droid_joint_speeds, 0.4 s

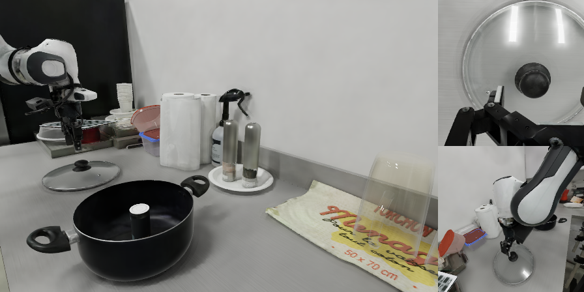R joints 41 32 -8 -115 7 146 28, 506 330 110, -2 0 -100, -1 100 0, 84. Camera 281 -612 397, 67 68 -30, 72 -69 2

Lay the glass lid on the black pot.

[0.01, 0.00, -0.01, 0.00, -0.01, 0.00, 0.03, 0.00]
